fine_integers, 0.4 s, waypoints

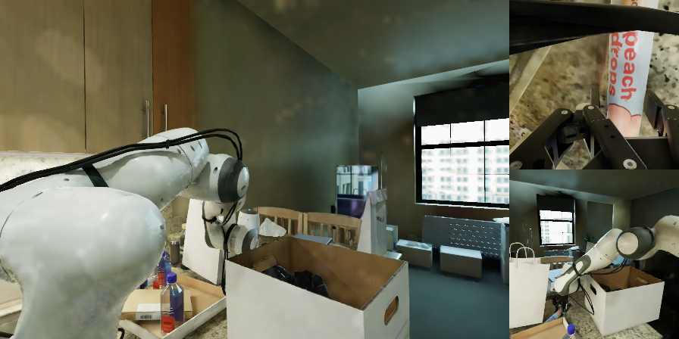R 714 310 18, 14 19 -97, -80 -55 -23, 45. Camera -101 -350 510, 81 59 0, 59 -81 -1
71430,30972,1755,-25712,13430,-575,4541

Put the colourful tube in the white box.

71075,30728,1656,-25789,13486,-443,591
